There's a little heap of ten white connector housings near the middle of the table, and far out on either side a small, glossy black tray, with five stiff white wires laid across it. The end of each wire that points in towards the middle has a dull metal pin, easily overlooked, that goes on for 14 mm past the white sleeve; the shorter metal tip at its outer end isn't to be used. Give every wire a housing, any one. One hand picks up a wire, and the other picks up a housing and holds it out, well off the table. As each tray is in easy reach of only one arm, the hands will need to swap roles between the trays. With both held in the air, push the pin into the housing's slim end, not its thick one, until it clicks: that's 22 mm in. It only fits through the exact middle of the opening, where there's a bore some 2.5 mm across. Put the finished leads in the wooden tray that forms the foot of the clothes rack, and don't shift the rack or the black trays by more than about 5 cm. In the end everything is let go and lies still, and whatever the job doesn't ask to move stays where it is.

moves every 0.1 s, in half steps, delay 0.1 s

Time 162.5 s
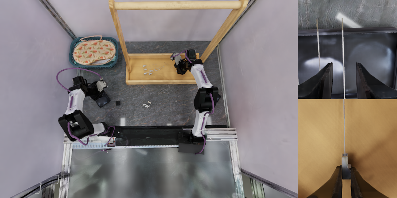C577 R560746363462587531564501577008 L417740315541587527557498418024

R496496499
R497496498
R497496498
R497496498
R497496498
R497496498
R498496499
hold
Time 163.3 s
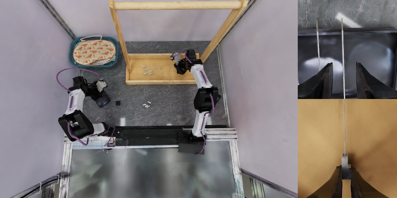C577 R560746363462587531564501577008 L417740315541587527557498418024

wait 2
R500498500500500500514
R500498500500500500513
R500498500499500502511
R501498498
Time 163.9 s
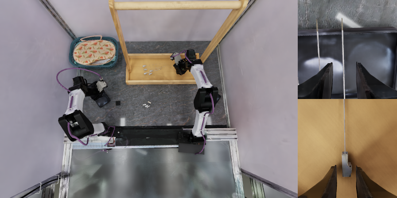C577 R560746363462587531564501577019 L417740315541587527557498418024

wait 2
R499482502503500502500
R498468503506500502500
R498428506516500501508
R497390508525500502508
R483354489529500502511
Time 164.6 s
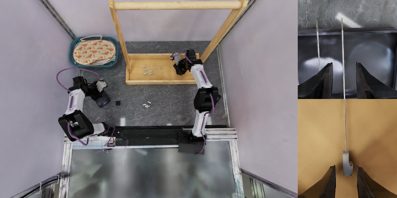C577 R560745362462587531564500577024 L417740315541587527557498418024

R470336473531500504506
R444360435521500504505
R428394405511502502500
R414438380497502501500
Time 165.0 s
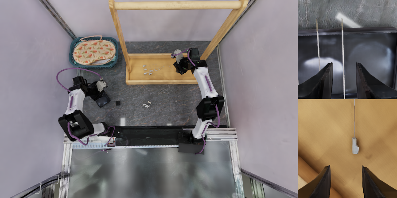C577 R556725359460582541564492577032 L417740315541587527557498418024

R411462373494502498500
R409486376492500497500
R409504379492500497500
R403528389492498497494
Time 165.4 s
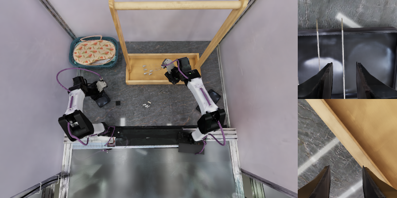C577 R540718338458583536560496580033 L417740315541587527557498418024

R398544400497498498494
R391552410498496499491
R390554416503494499495
R395550430506496502493
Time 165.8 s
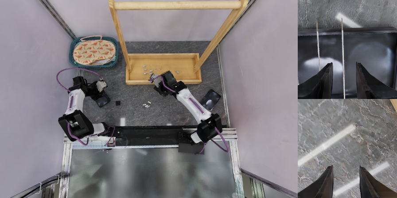C577 R521728314458588523552502585025 L417740315541587527557498418024

R403552440508498503500
R426550464509502504500
R444554483509504504500
R470548506508506503500
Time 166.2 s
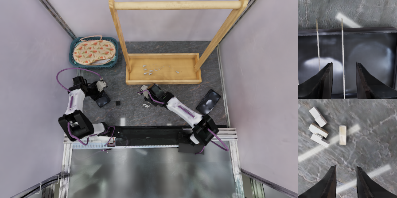C577 R507735300457588519546503589020 L417740315541587527557498418024

R485542516506508502500
R491526521509508501500
R494514517509506501500
R496512517507504500500
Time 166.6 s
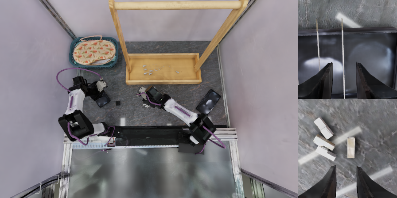C577 R505740300457588520547503588020 L417740315541587527557498418024

R497510512506504499500
R497510512506504499500
R497510512506504499500
R498510511
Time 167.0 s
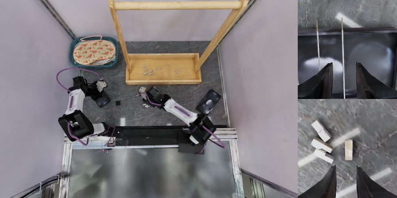C577 R504740301456587522548502588020 L417740315541587527557498418024

R499508504
R501506503
hold
hold
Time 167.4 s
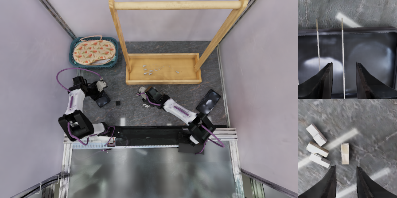C577 R504742301457587524549500587020 L417740315541587527557498418024

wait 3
R501504498 L502504501
R500506500 L502506501
R498514499 L501514503500500500505
R497520501 L502522504500500500505
R497520501 L504524501
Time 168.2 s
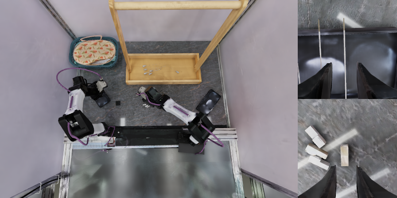C577 R504742302457587524549500587020 L417740315541587527557499418025

R496516502 L506526499
R495506504 L504522498
R496502502 L504516498
R496498502 L505514496
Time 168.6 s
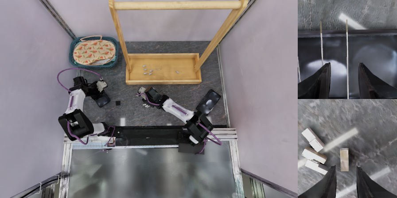C577 R504745302458588523549500587020 L416742316541587528558500418029

L506514494
L504514493
L504512493
L504508498
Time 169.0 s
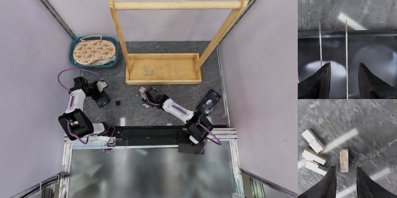C577 R504745302457587524549500587020 L416743315541587528558499419029

hold
hold
hold
hold
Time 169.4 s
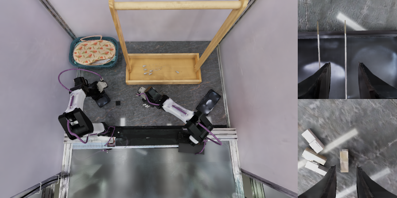C577 R504745302457587524549500587020 L417744315541587527558498419029

R498502499 L501502498
R500506500 L501506498
R500510500 L501510498
R501514498 L500512500
R503518499 L499512502
R503518499 L498510503
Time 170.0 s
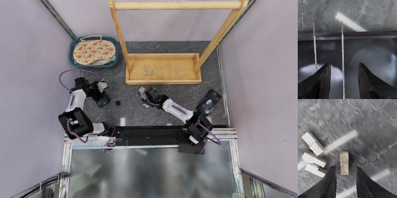C577 R504746302457587524549500587020 L417745315541587527558497419029

R501516498 L499510502
R503514499 L499510502
R503510499 L499506502
R503508499 L498502503
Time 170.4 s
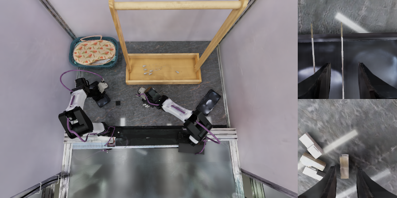C577 R504748302457587524549500587020 L417747315541587527558497419029

R503506499 L499500504
R504504498
R504504498
R504506498
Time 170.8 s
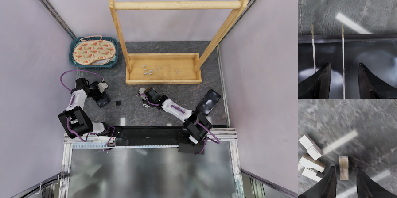C577 R503748302457587524549500587020 L417747315541587527558498419029

R504504498
R503502499
hold
hold
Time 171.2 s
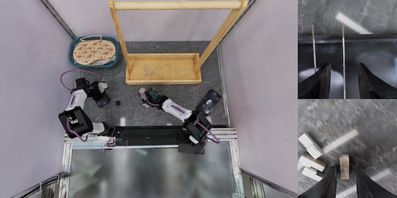C577 R504749302457587524549500587020 L417747315541587527558498419029

hold
R500500500500500500480 L499500502500500500472
R500500500500500500480 L500500500500500500472
R500500500500500500488 L499498502500500500483
R500500500500500500493
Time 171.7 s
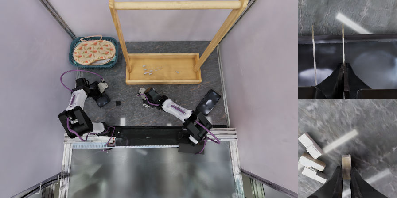C577 R504749302457587524549500587008 L417747315541587527558498418000

R500500500500500500493
R500500500500500500493
R499490502502500504493 L498488503503500502500
R498480503504500505493 L497480505508500503500
R494454506511494509493 L498454511517500506500
R492428512517488514493 L500430514527498510500
R490406515529464519493 L521410509528494509500
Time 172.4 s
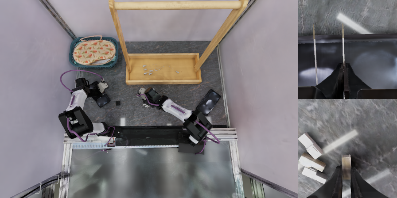C577 R504749302457587524549500587008 L417747315541587528558499418000

R489388517537444520493 L545404496524488504500
R491398513548414517493 L587426466505482492500
R498412511557396515493 L616448442489476481500
R501426506568384513493 L637464425475472472500
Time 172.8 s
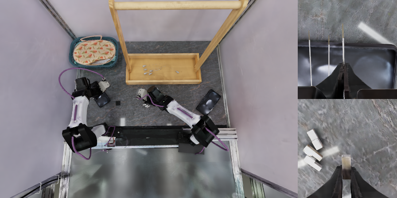C577 R503736304445579525526488596008 L425731317537583542559514420000

R498428503576378516493 L643472419466468468500
R490420505587378521493 L643472416461466468500
R484414506592380527493 L642472418460466469500
R479416499593392529493 L641472420457466470500
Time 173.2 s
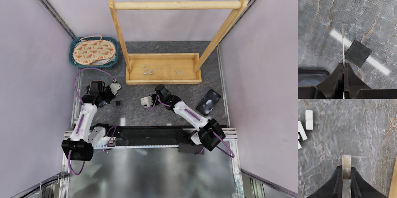C577 R505730305431571515477460589008 L449726306546582533564495423000

R475420491587404531493 L642468425458464473500
R469432478571426527493 L636462438461464475500
R465438473556444524493 L635454454466462475500
R469448475537464520493 L621454483475464479500
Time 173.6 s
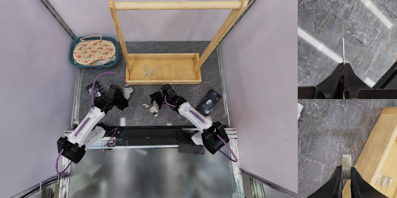C577 R504724304420560507452431554008 L471724291552583517567472431000

R474456478523478515493 L609458504481466481500
R479462481514486511493 L586464522493472486500
R485468483508488510493 L569468533502478487500
R492472487506492509493 L551468535508484488500
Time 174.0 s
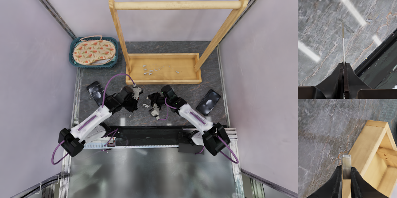C577 R502722303418557506451424542008 L485723286553584512573461444000

R493472488505492508493 L539470535510488488500
R493474488503492509493 L530470531512492489500
R493474488503494509493 L525470528511494490500
R495476490503494507493 L521472526513496492500
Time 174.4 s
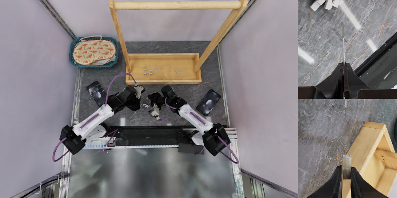C577 R501721302417556505451423541008 L489722288554583513575460448000

R495484492501496506493 L520472525513498492500
R498494496 L518474524513498492500
L516474523511498490500
L515476521511498490500
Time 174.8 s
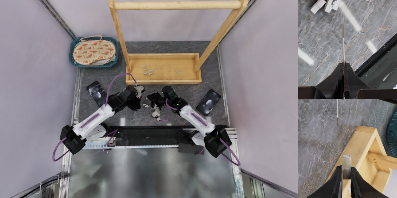C577 R501718301415553504453421539008 L490721289554583515575460448000

L512482515507500493500
R501504503 L505490508
R501504503 L502494504
hold
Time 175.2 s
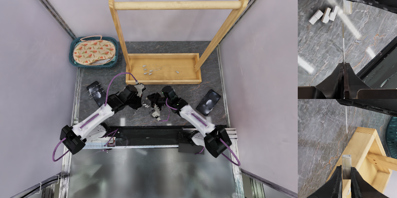C577 R500718301415553504453421539008 L492719291557580518574459447000

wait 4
R499504497 L501500496
R498504492497498498493 L505500492500504500500
R498504492 L505500492
R497504493498498499493 L504500493
R497504493 L503500495
R497504493 L503500495
R497504493 L503500495
R497504493 L503500495
R499504494
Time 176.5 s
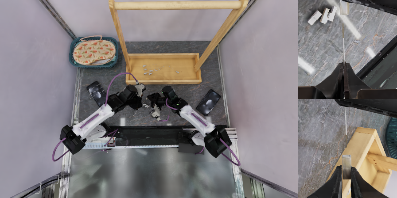C577 R500718301415553503453421539008 L492719290557580518574459446000

R499502494
R499502497
R499504497
R501502498
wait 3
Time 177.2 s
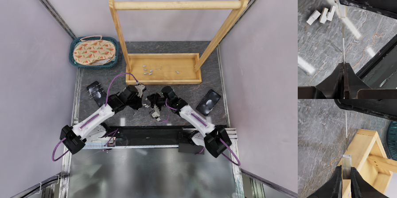C577 R500718300415553503452421539008 L492719290557580517573459446000

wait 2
R493500493500498500493
R488500485500496500493
R488500485
R494500491
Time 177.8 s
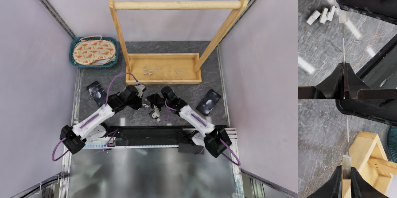C577 R499718299415553501451422538008 L492719290557580517573459446000

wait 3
L504502505
L506502509
L512502515
L516502520
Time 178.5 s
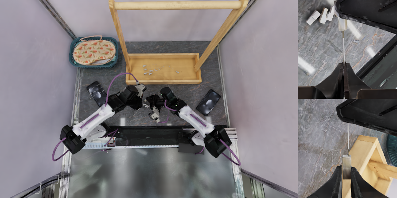C577 R498718298415553500451422538008 L493719290557580517573459446000

R498500489497496501493 L523494534505498496500
R491500477495492504493 L530486546511498490500
R482498455488482507493 L540468564523494484500
R474496433482474510493 L551450583532492476500
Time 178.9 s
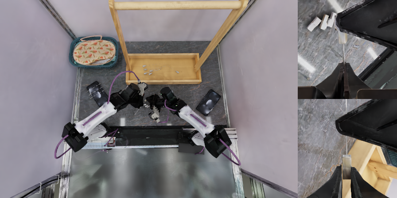C577 R498718298415553500451422538008 L494719293556581517574460446000

R466492409477464514493 L561428601545490467500
R460488388470456516493 L571406622557488460500
R461488391472458518493 L570406617555488459500
R463488392472458518493 L568406616554488461500
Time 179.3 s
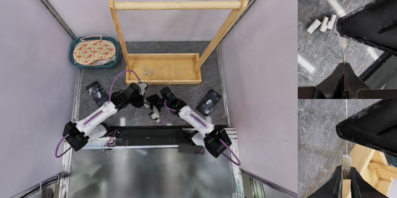C577 R498719298415553500451422538008 L495720293556581517574460446000

R463488392472458518493 L568406616554488461500
R463488392472458518493 L568406616554488461500
R472492425481470511493 L551434583538492470500
R482496457488482507493 L534462551524496482500
R491496477495490504493 L520478527513500487500
R498498496499498502493 L506492506504502493500
R500498500500500500493 L502494501502500497500
R502498504502502501493 L496498495501502498500
L495498497
L497498498
L497498498
L496498499
L496498499
L497498498
L497498498
L497498498
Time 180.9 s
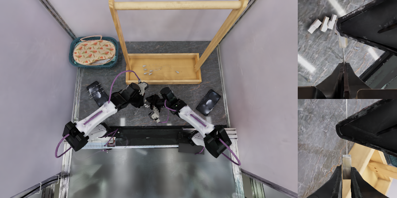C577 R498719298415553500451421538008 L495720293556581517574460446000

L497500498
L498504496
R500506500 L499504494
R502506501 L501504496
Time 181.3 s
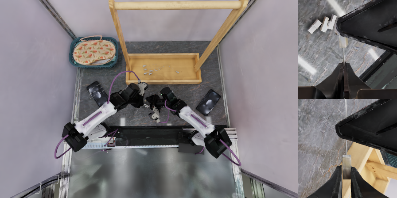C577 R498718298415552500452421537008 L495719293557580518574460445000

R502506501 L501504496
R502506501 L501504496
R502506501 L501504496497500501517
R502504501 L501504496497500501517
R501504503 L499504497497500501515
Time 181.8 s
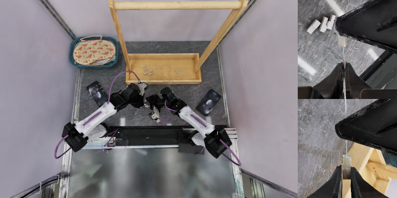C577 R498718298415552500452421538008 L495719293558580517573459445009

L496504502
L495506504
L495506504
L495506504
L491498503
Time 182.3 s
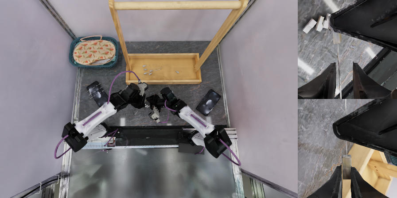C577 R499719298415553501451421538008 L495719292559579516572458444017

L484490502
R499496502 L466470502
R498496499 L445452500
R508498513495506497493 L415442507504502505500
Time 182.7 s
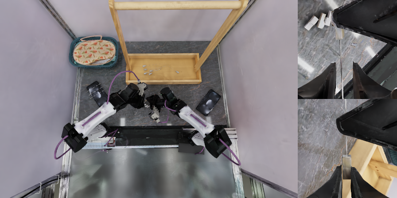C577 R499719298415553501451421538008 L493718292557580516573459446017

R518498524489514495493 L396436509507506504500
R546502558473534490493 L375462519511512509500
R568500590462554485493 L363490523514516516500
R595500621447576482493 L359522530515522521500
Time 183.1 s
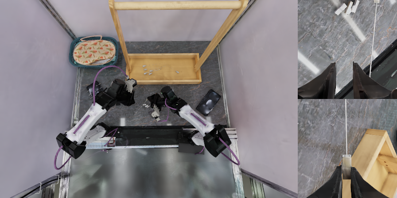C577 R502720302417556503452426548008 L476711297555581523576463447017

R611508630437588480493 L360540535515528524500
R622516632429594480493 L362552537515532524506
R627522628425598480493 L362564537512534525506
R630524623423598483493 L364572540511538524506
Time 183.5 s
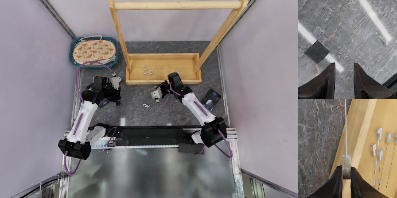C577 R515720322425564518470443577008 L456714304547583529578476442019

R629524617424598484493 L367570543510540521500
R628526607427596488493 L370568546511544517500
R625528601429594488493 L372564550513548513500
R605548573439580491493 L387560553515548510500
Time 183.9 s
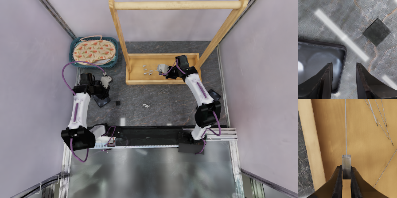C577 R536724349443577528516477596008 L430726312539588527573488433024

R587564549448566492493 L400552559522546507500
R556586510459544493493 L429542554523540505500
R531590496473526494493 L452538545521532501500
R514574493488514497493 L478526534514524500500
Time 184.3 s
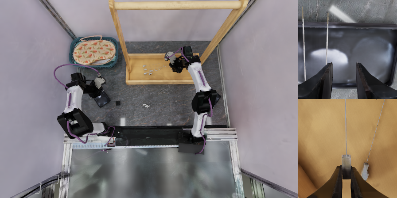C577 R548733360454585526544497590008 L415736316539589524563493423024

R505562496497506498493 L494518524509516497500
R503542507 L502508516506510494500
R501526513506502499493 L506504509503506492500
R502514516507502500493 L508504503498504492500
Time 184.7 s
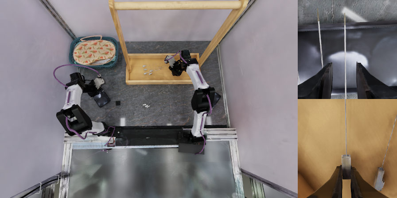C577 R550744357456587521549504587008 L411740320538589526556500417024

R503510509 L508504498497502491500
R503506507 L508504498497500491500
R501504506 L508504498497500491500
R502502504 L508504498497500491500
